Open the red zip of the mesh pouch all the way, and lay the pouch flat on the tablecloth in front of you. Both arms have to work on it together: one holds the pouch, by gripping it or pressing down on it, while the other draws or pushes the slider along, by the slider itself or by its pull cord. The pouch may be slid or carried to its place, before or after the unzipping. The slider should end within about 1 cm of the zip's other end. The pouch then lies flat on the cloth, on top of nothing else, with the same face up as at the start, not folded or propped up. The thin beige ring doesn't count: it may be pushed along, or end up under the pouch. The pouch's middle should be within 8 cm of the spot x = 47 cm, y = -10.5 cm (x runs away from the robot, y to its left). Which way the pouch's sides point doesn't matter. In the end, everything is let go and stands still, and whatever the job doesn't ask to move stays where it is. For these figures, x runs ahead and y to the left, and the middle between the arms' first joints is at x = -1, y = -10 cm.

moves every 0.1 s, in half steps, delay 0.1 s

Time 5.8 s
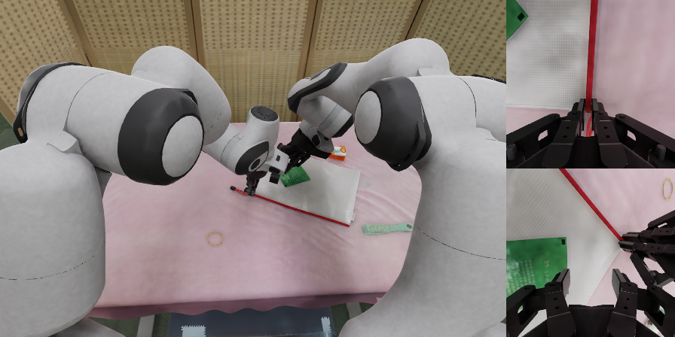C549 R520688405448583479423444470050e557563323 L498697389493600502470500405008e455558313

L504510502
L504510502
L504510502
L504510502
L504510502
L504510502
L504510502
L504510502
L504510502
L504510502
L504510502
L504510502
R490512493 L504510502
R477526489 L504510502
R465536484500500502500 L504510502
R455544483 L504510502
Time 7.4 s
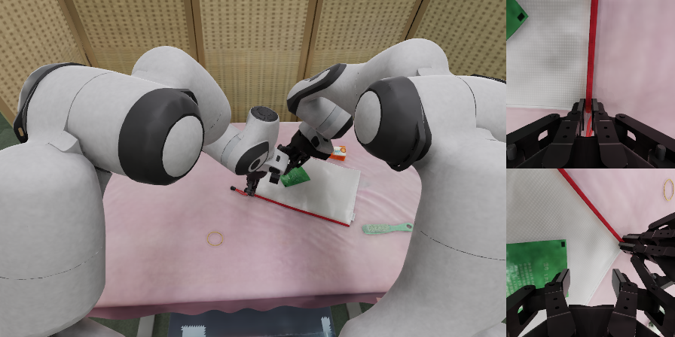C549 R520688405449583479422445470050e557563323 L498697389493600502470500405008e455558313

R463544490 L504510502
R474546498 L504510502
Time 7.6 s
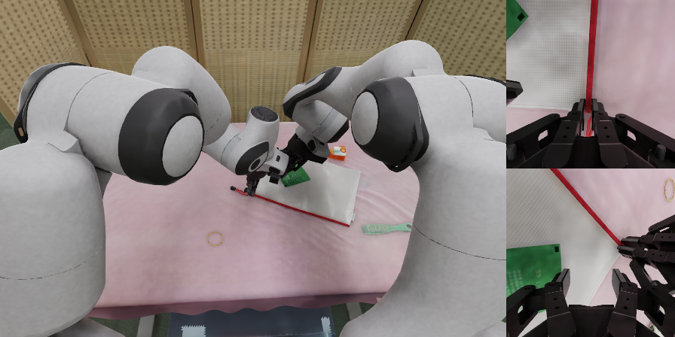C549 R517691403449583479422445471050e555563323 L498697389493600502470500405008e455558313

R486536505 L504510502
R491528509 L504510502
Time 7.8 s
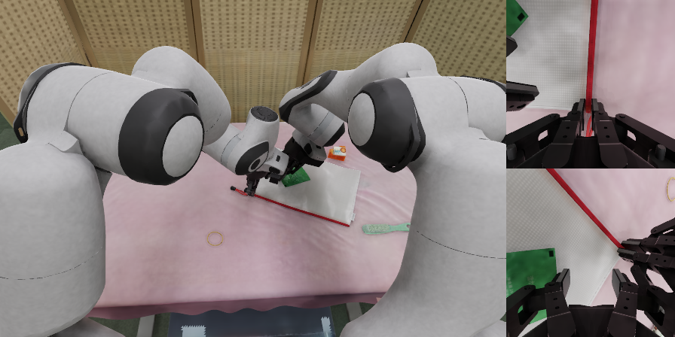C549 R515693401449583479422445471050e555563324 L498697389493600502470500405008e455558313

R493520512 L498500502
R493518512502498502500 L492490500
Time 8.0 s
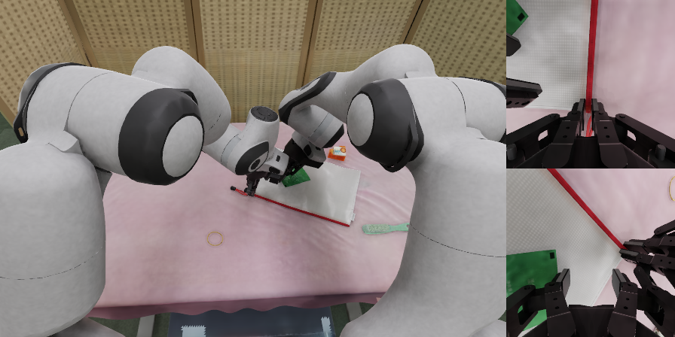C549 R515694401449584479422445471050e555564324 L498697389493600502470500405008e455558313

R495520514504498496500 L478490495
R497520516507498490500 L463490490500498500493
R499520520509494487500 L439490480500496500493
R505520520509490483500 L418490467500492500493
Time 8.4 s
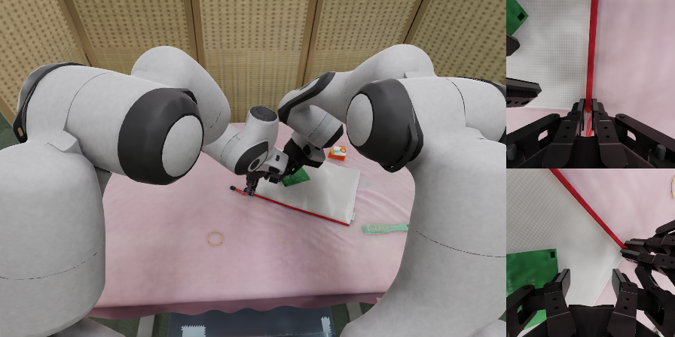C549 R515694402450584480421446470050e554564324 L497697389493600502471500404008e455558313

R511520521505486484500 L395490449498488500493
R520518525503482488500 L378490434496484502493
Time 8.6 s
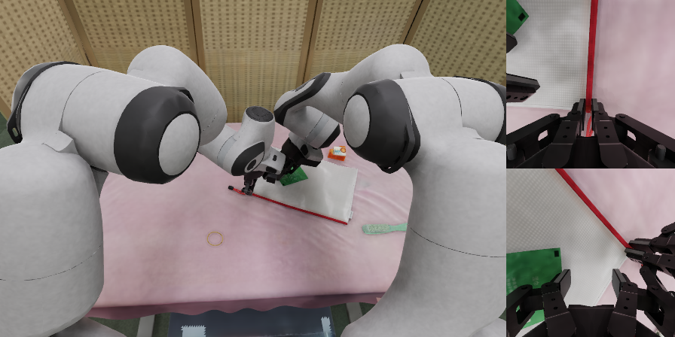C549 R514695403453586481420449468050e553564324 L495697389494600504472502404008e454557313

R526516530500478492500 L373490418496480502492
R530516536500476494500 L380490406494476502492
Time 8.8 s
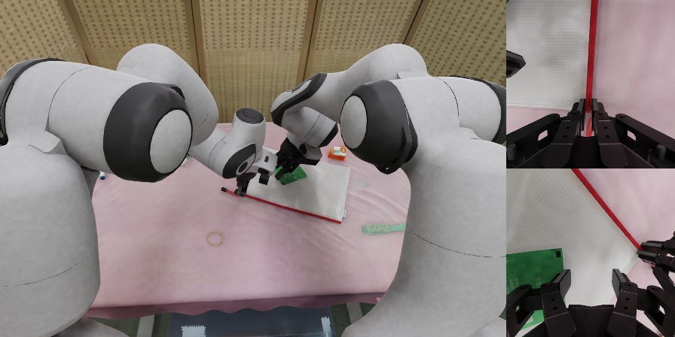C549 R514695404456588481420452464050e552564324 L488697388494600504475502403008e451555311

R528520538498470498500 L392490393494472502492
R524522538496468500500 L407488384496470502492
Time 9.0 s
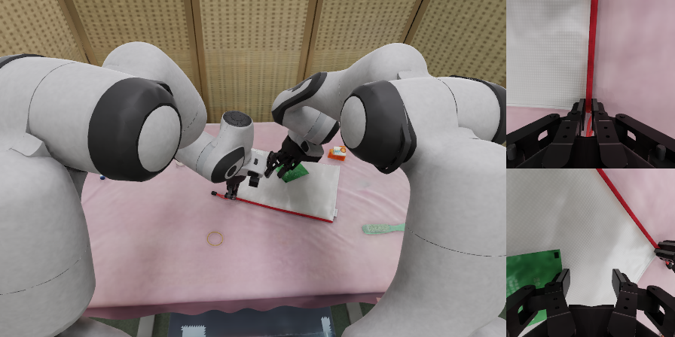C549 R517694405458589480421454461050e552564325 L481697384494600503480502402008e449553309

R500500500500500500500 L500500500500500500492
R500500500500500500500 L500500500500500500492
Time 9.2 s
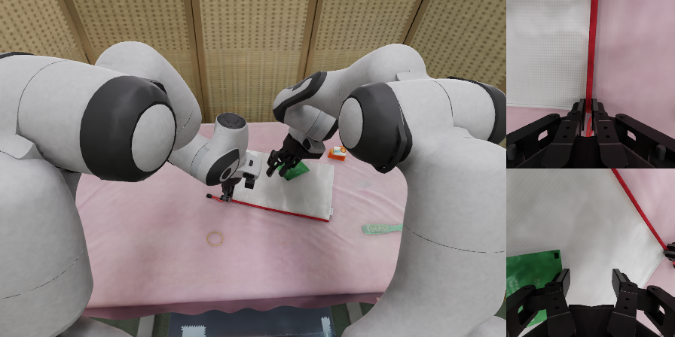C549 R518694407459589478422454457050e552566326 L479697382494600503483502401008e448552308

R498500494 L504500506
R498500496 L504500506
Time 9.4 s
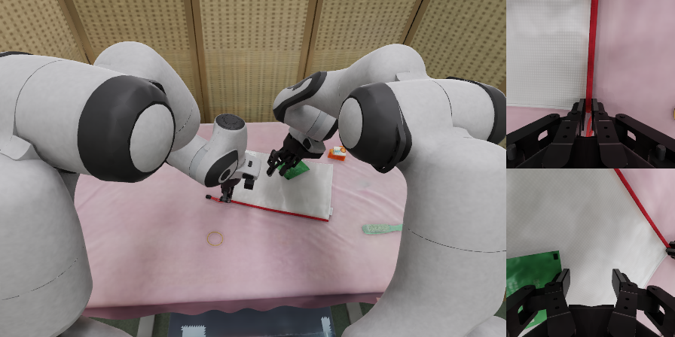C549 R518694407459589479422454458050e552566326 L479697382494600503484502401008e448552308

L502500504
L502500504
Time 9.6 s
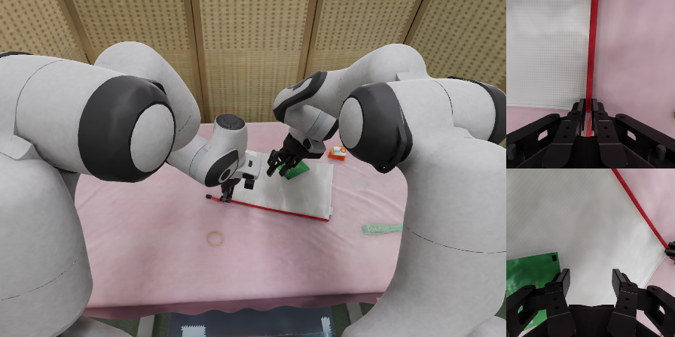C549 R518694407459589479422454458050e552566326 L479697382494600503484502401008e448552308

L502500504
R494504508498492502500 L502492504496504502492
R489508517496486502500 L502482502494502504492
R491508517496486502500 L494478498492502503492
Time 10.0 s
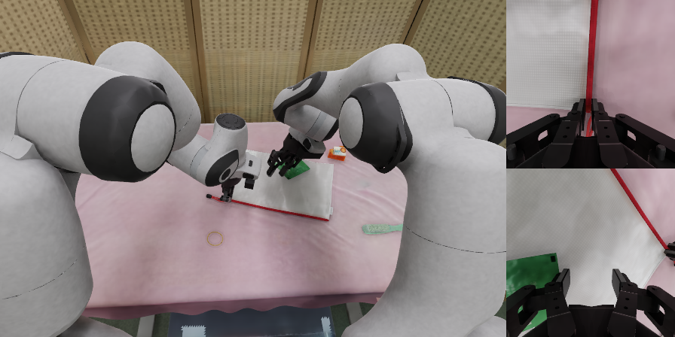C549 R518694407459589479422454457050e552566326 L479697383494600503484502401008e448552308

R495510520496486502500 L488476493494502502492
R501512520498488502500 L473476480
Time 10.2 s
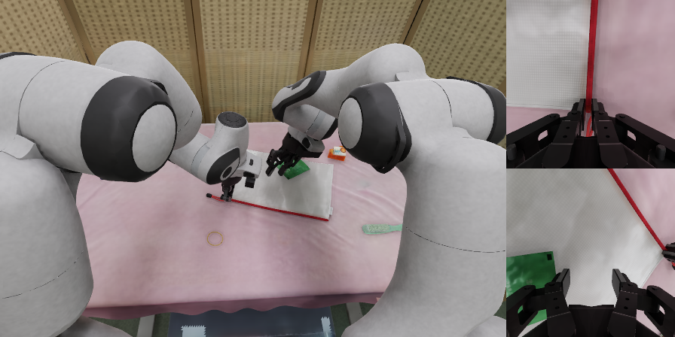C549 R517694407460589478423454457050e552566326 L479697383493600503483501401008e449552308

R505512518498488502500 L460478467496498500492
R509512521498484502500 L443478448496494500492
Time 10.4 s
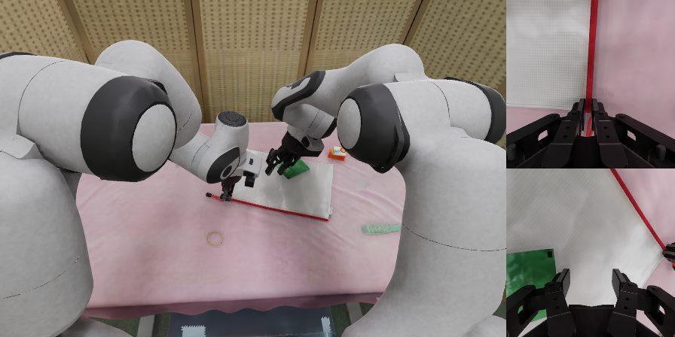C549 R517694408460589478423454456050e552566326 L479697383493600502483501401008e448552308

R513512523496482502500 L432476430496490500492
R516514525496478502500 L429474413498486500493
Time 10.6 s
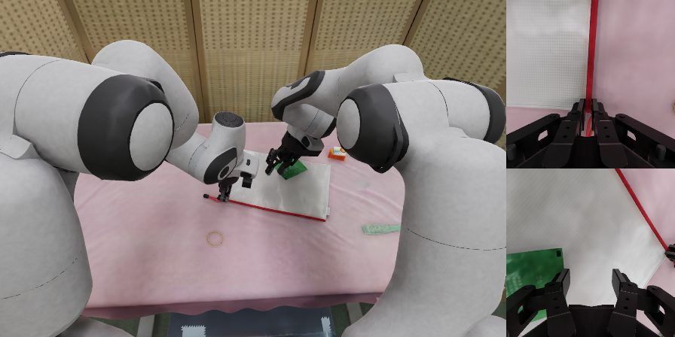C549 R517694408460589477424454455050e552567327 L477697382492600502484500401008e448552308

R520516527496476500500 L432472404498484498493
R524518530498474500500 L438472396500480498493
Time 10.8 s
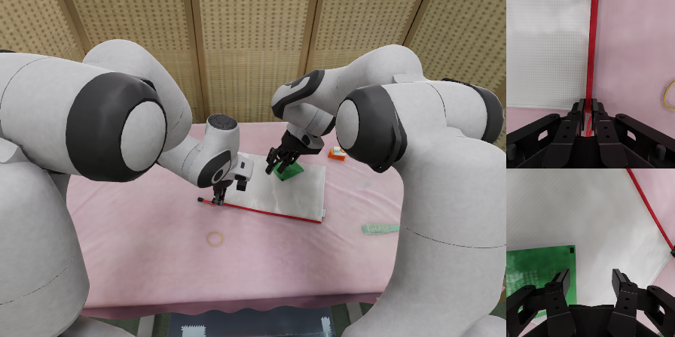C549 R517694409461589475426453452050e552568328 L471697378492600500486499401008e446550306

R526520532498474500500 L445472390500478498493
R528524532498474502500 L453472389502476498493
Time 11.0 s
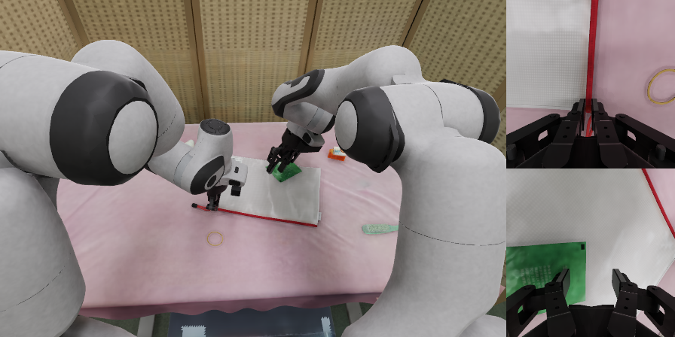C549 R518693410462589473428454448050e552569329 L468697372492600500490499401008e445548303

R532526534496474500500 L455472389502476498493
R534530534496476500500 L457472391502478498493
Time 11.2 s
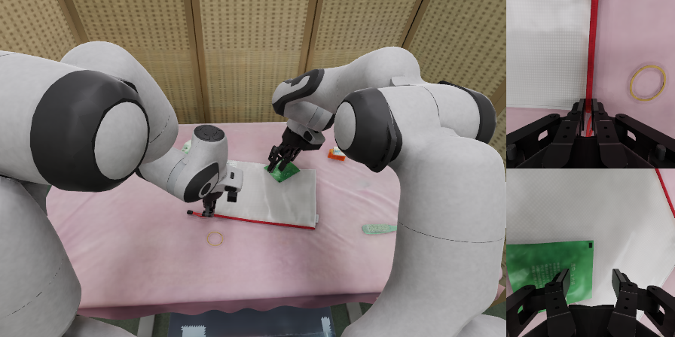C549 R518693411463589472430454446050e553570329 L466697368492600499493499400008e444546300

R536532536498478500500 L455474393500480500493
R538532536498482500500 L450476401500482500493
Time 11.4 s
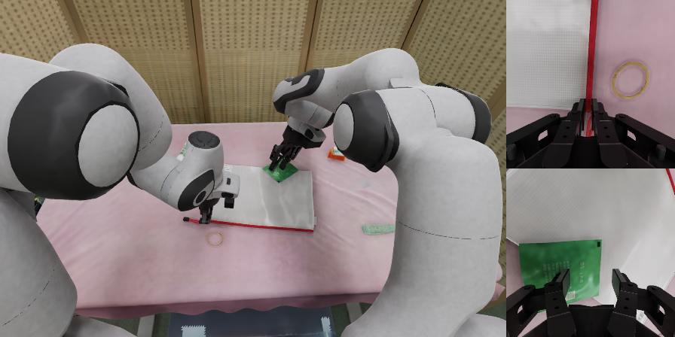C549 R520694413464588470433453442050e553573331 L464696361492600499498499400008e443544296

R540530537498486500500 L446480406500486500493
R540526535496488500500 L445482418502490498493
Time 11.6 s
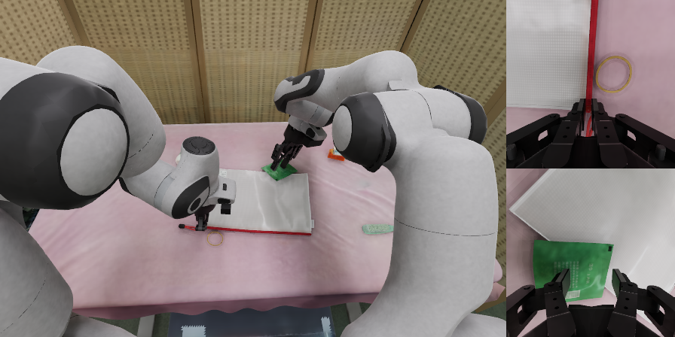C549 R521694415465589470435453440050e553575332 L461696355492600498501498400008e442543293

R538524532496490500500 L444484428502492498493
R532522526496492500500 L453484443504494498493
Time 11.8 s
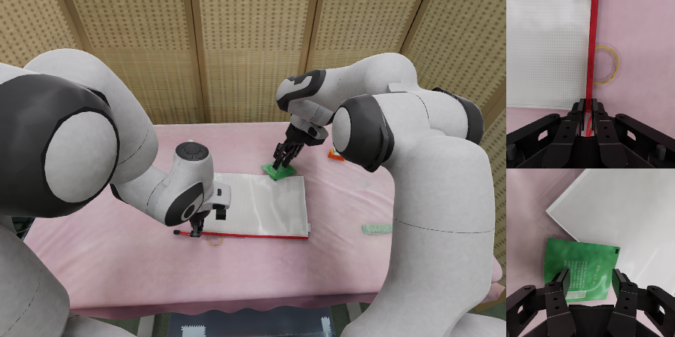C549 R523695416465588469435453440050e554576334 L458696351492600498503498400008e441542290

R527518522496492500500 L463482456
R519514517498492500500 L474482468
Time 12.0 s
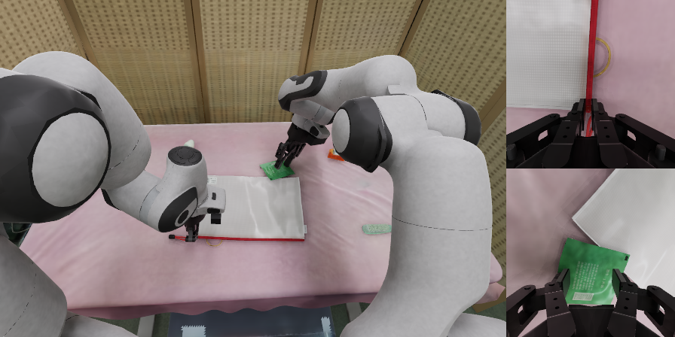C549 R525696418465588469435453440050e554578334 L455696348493600498505498400008e440541288

R517512513498492500500 L482482475
R515512509498492500500 L485482481
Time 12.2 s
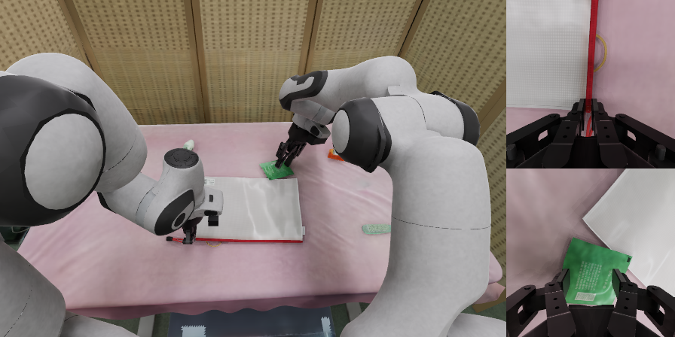C549 R525696418465588469435453440050e555579335 L454696347493600498505498400008e439540287

R515512509496492500500 L487484483
R516512507496492500500 L487484485
